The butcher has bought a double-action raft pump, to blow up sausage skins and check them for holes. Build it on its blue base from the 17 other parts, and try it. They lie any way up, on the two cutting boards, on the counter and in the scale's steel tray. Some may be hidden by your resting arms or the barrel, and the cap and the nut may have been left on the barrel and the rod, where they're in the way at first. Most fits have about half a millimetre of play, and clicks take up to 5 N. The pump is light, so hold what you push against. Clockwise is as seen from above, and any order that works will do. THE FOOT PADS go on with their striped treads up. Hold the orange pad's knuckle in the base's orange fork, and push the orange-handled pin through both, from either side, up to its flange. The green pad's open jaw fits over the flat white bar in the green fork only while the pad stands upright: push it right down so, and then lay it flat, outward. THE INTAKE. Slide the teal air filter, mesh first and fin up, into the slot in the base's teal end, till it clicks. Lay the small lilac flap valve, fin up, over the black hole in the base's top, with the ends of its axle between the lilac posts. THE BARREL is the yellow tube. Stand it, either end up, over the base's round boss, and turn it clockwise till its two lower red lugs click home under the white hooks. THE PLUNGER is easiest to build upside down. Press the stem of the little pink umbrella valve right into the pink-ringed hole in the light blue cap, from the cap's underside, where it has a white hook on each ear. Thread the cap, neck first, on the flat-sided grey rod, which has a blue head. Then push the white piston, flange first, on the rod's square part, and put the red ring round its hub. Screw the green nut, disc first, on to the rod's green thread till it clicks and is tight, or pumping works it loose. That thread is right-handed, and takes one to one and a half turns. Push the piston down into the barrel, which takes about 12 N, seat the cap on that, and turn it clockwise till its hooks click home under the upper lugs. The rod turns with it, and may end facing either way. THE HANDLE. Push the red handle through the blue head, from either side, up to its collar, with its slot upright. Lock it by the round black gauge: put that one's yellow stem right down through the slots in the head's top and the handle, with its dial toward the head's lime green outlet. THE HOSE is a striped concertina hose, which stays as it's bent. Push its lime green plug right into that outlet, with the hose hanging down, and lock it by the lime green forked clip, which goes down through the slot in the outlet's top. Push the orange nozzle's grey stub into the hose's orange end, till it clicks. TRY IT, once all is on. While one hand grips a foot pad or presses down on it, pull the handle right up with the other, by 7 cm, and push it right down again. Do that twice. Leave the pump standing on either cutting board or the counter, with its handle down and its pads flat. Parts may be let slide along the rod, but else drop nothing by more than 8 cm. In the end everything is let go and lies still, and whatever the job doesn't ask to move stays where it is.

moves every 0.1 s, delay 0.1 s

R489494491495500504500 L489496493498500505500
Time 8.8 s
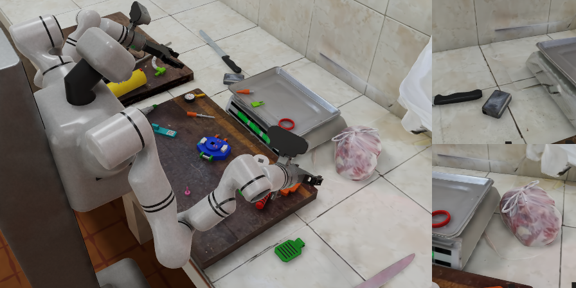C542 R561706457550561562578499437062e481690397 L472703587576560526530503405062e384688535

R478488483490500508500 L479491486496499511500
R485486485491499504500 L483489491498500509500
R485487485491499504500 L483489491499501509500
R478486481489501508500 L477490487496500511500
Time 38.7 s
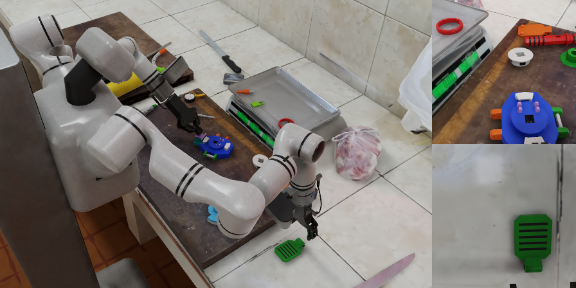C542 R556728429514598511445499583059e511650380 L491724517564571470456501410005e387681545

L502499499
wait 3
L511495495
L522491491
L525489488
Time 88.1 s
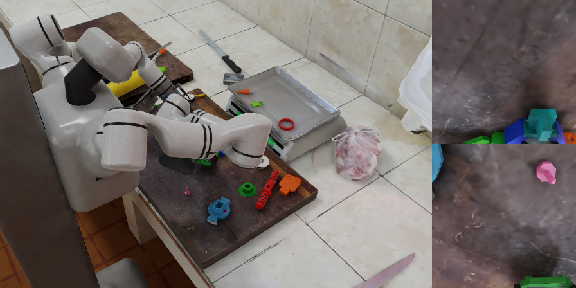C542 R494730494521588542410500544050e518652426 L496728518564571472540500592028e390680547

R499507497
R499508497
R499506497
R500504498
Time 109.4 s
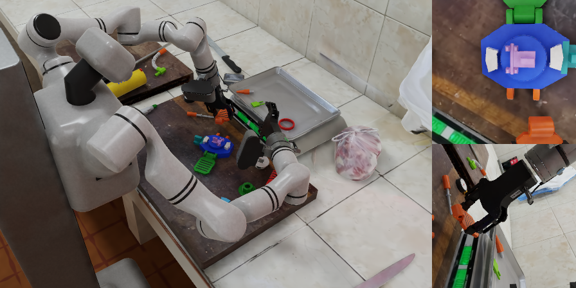C542 R537695507490517598529406519058e502676396 L509724536523596517410514542049e442651544

L511515492510499507490
L507513495506500505490
L504510497503500503490
L501509499
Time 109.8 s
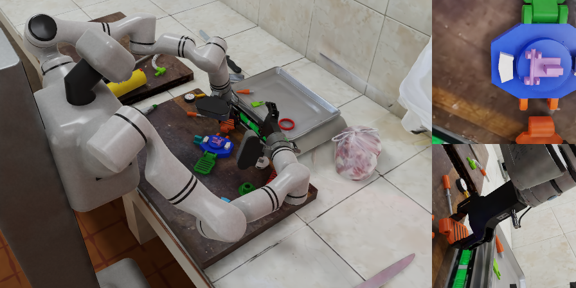C542 R537695507490517598529406519058e502676396 L512729534514595529409501542049e452648530

L500509501
L500508501
L499508501
L500506501
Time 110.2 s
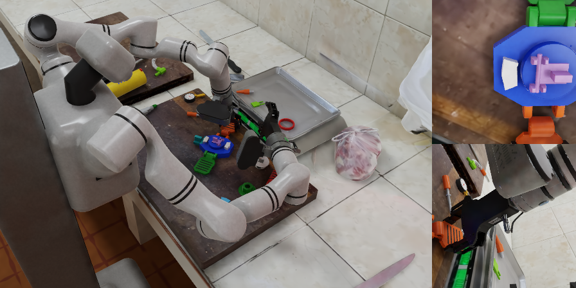C542 R537695507490517598529406519058e502676396 L513732534513595530409500542049e453649527

L500506502
L500507502
L499506501
L499503501501500500514
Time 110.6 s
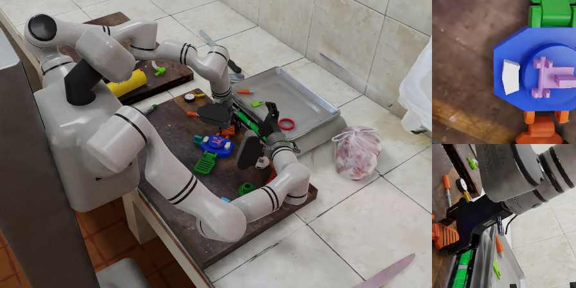C542 R537695507490517598529406519058e502676396 L513735534513595530409500542049e453650526

L500501502501500500511
L500500501501500500508
hold
hold
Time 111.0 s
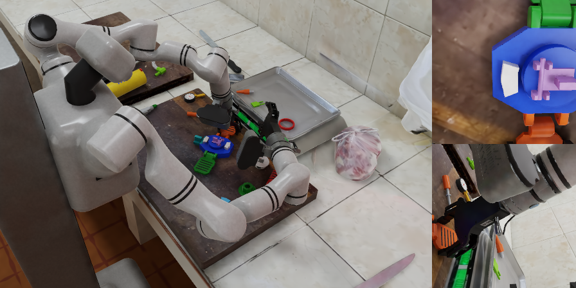C542 R537695507490517598529406519058e502676395 L512735534513594530409499541059e452650527

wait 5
R496503505497499493500 L496486498499502500500
R493507509494499486500 L492472496497503500500
R494503507496499489500 L495478499
R495504506496499489500 L490486512495506500500
R494507508493499485500 L481488519492513502500
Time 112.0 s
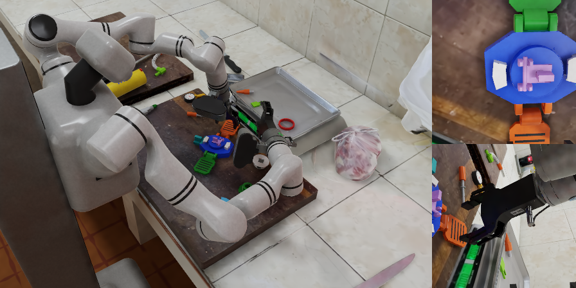C542 R535698509492525597515404526058e502675394 L510728533514595527411500547059e451648532

R490507511492497483500 L485491520497522505500
R491506511493497483500 L495496511503531506500
R491507511493497483500 L500500500504535507469
R491506511492496482500 L500500500505535507469
